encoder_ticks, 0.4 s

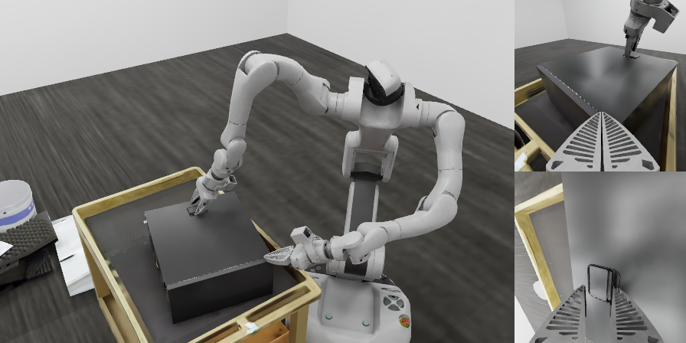R joints 95 -30 139 -125 0 -6 22, 186 -660 202, -16 -49 -86, 74 51 -43, 44. L joints 10 8 61 -80 -15 25 -51, 394 -322 197, -17 -85 -50, -98 19 0, 0. Base. Head -53 44. Camera 1518 -110 1347, -81 -18 -56, -22 98 0
3125,1710,3626,626,2043,1979,2297,44,2167,2145,2738,1136,1878,2330,1464,0,0,0,2048,1448,2553

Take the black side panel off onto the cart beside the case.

3116,1722,3641,632,2058,1993,2324,45,2167,2145,2739,1136,1879,2330,1465,0,0,0,2048,1448,2553
